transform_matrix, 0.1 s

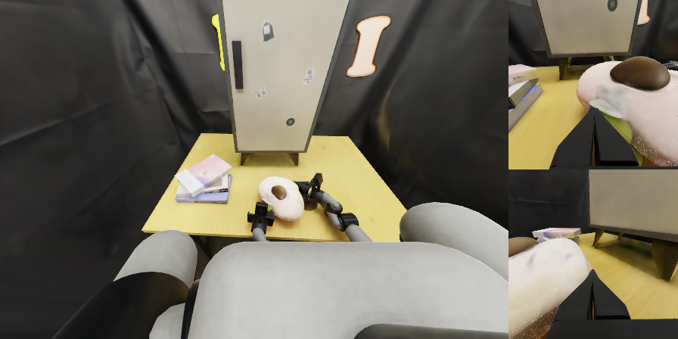R 496 -121 81, 61 79 0, 79 -61 2, 0. L 406 24 68, 98 -18 0, -18 -98 -2, 0. Base. Camera 63 61 597, 71 1 -70, 0 -100 -1
right matrix: -0.014 0.793 0.609 0.496 0.008 -0.609 0.794 -0.121 1.000 0.016 0.002 0.081; gripper: 0.000
left matrix: -0.001 -0.183 0.983 0.406 -0.025 -0.983 -0.183 0.024 1.000 -0.024 -0.004 0.068; gripper: 0.000
base: 0.000 0.000 0.000

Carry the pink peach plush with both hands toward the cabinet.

right matrix: -0.010 0.810 0.586 0.492 -0.004 -0.586 0.810 -0.111 1.000 0.006 0.009 0.074
left matrix: -0.003 -0.178 0.984 0.404 -0.010 -0.984 -0.178 0.022 1.000 -0.010 0.001 0.065
